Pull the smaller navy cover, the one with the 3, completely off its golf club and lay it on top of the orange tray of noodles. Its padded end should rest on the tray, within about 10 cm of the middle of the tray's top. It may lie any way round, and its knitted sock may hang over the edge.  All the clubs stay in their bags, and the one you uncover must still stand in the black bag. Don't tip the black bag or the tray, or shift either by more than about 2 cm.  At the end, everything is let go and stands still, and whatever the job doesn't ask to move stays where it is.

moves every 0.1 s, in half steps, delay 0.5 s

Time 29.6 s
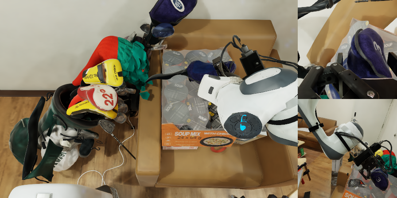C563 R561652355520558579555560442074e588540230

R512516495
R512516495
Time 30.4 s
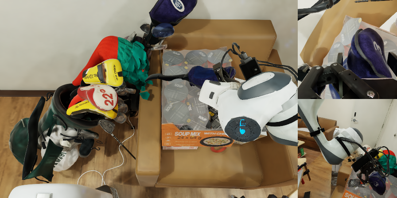C563 R563658355520559578555559441074e587542233

R509498498
R507498498
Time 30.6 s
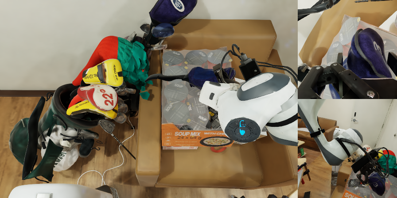C563 R563659354520559578555559441074e587542234

R505500497
R501500496
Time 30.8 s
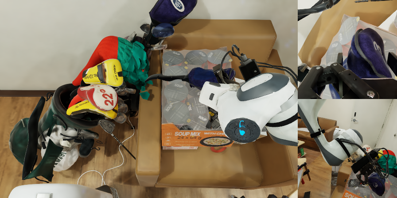C563 R563660354520559578555559441074e587542234

R499498496
R499498498
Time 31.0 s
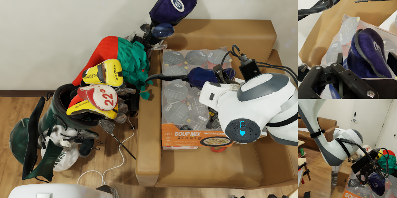C563 R563660354520559578554560441074e587542234

R499496498
R501496498
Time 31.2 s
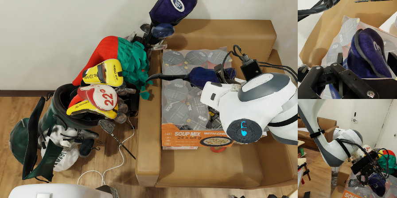C563 R564660355520559579554560441074e587542234

R501496498
R502496499
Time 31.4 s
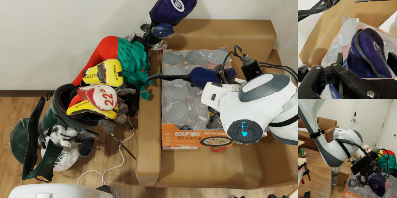C563 R564660354520559579554560441074e588542234

R502496499
R502496499
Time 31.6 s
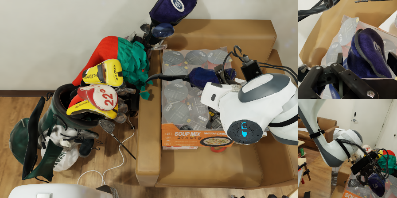C563 R564660354519559579554560441074e588542234

R502496499
R502496501
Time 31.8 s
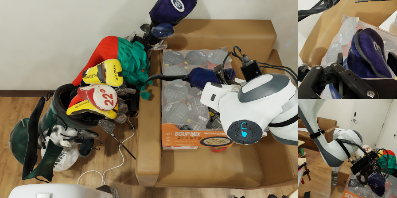C563 R564660354519559579554560441074e588542234

hold
hold
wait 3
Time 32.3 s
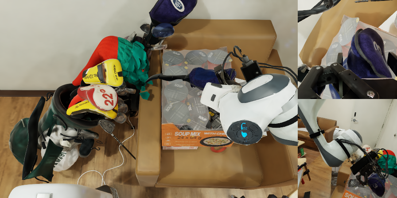C563 R564660354520558579554561442074e588542234

R500500500498500499515
R500500500498500499515
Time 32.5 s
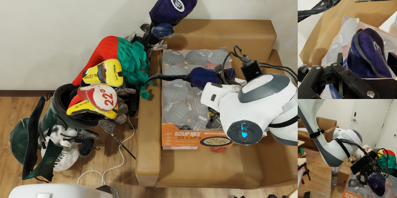C563 R564660354520558579554561442074e588542234

R500500500498500499515
R500500500498500499509
hold
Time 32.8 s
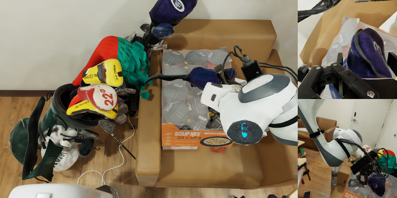C563 R564660354520558579554561442074e588542234

hold
hold
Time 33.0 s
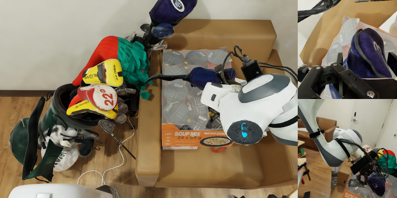C563 R564660354520558579554561442077e588542234

hold
hold
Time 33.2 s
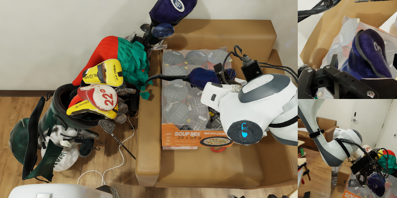C563 R564659354520558579554561442089e588542233

hold
hold
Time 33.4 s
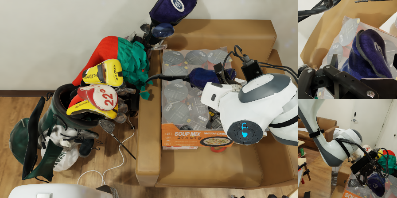C563 R564659354520558579554561442089e588542233

R500486484
R501472467
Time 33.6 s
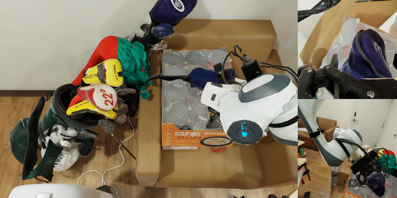C563 R564659354520558579554560442089e588542233

R501444444
R500422425
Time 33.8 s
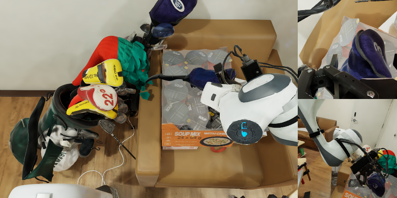C563 R564659354520559579554560441089e588542233

R497400418
R497386418
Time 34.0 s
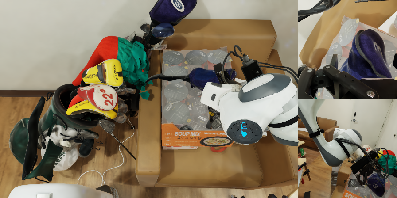C563 R564659354520559578554560441089e588542233

R497380427
R497380435
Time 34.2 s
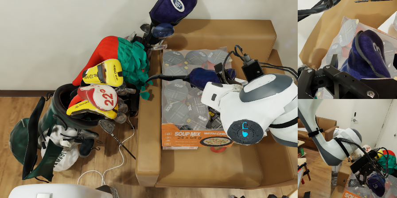C563 R565658353521559578554560441089e589541231

R499416452
R497454466
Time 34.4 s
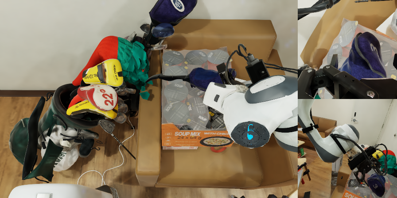C563 R565653349521559578554560440089e591539226

R498486479
R495504486
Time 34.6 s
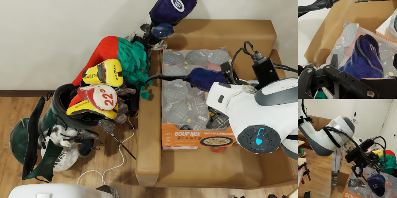C563 R565645345521559578554560440089e594536218

R493508494
R493506496
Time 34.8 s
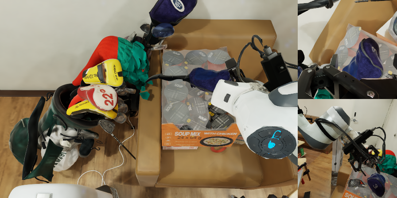C563 R565636341521559578554560441089e597535209

R492502498
R494502500
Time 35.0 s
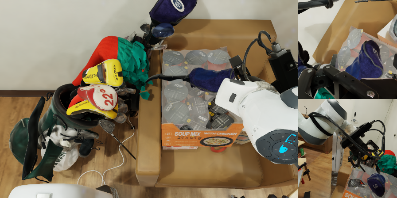C563 R565631339520558579554560441089e600534204

R498500501
hold
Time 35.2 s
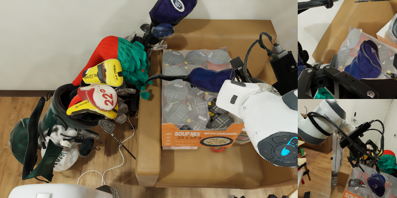C563 R565632338520559578554560441089e600534204

hold
hold
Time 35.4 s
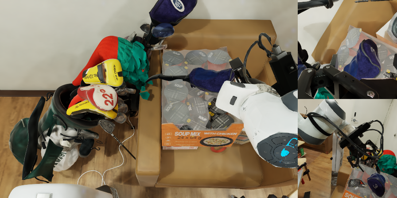C563 R565632338520559578554560441089e600534204

hold
hold
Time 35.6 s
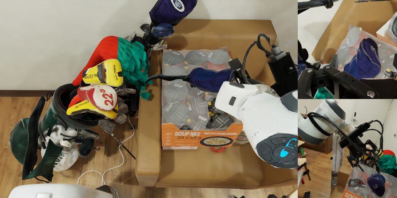C563 R564632337520559578554560441089e600534204

hold
hold
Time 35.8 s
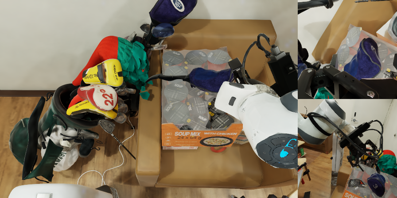C563 R564632337520559578554560441089e600534204

hold
hold
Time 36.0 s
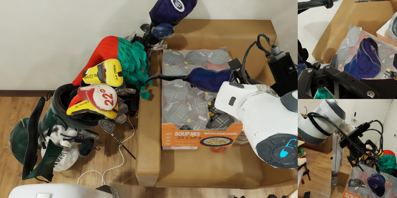C563 R564632337520559578554560441089e600534204

hold
hold
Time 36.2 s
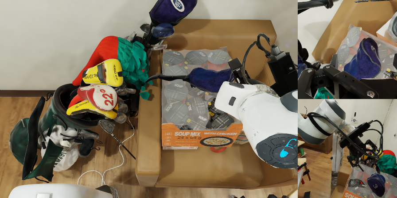C563 R564632337520559578554560441089e600534204

hold
hold
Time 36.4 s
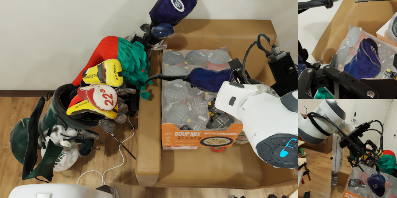C563 R564632337520559578554560441089e600534204

done
